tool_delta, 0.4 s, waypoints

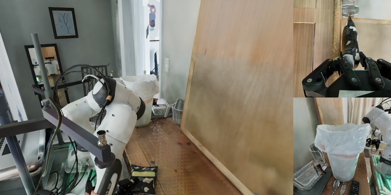R -44 611 545, 69 1 72, 1 -100 1, 40. Camera 635, 0 37 93, 100 0 0

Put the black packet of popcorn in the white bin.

R499547499500500500501
